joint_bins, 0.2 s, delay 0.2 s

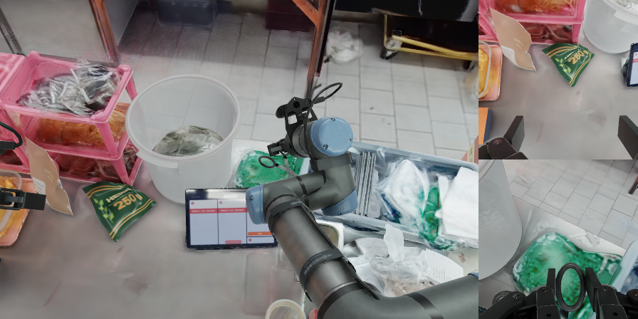R joints -66 -114 -96 -24 93 -5, 731 -105 211, 52 29 -80, 50 -87 1, 30. L joints -45 -54 -111 -85 71 39, 372 368 413, 46 -1 -89, 3 -100 2, 88. Camera 16 -93 1121, 58 8 -81, 14 -99 0

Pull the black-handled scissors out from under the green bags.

131 133 122 128 126 131 34 128 128 128 128 128 128 255
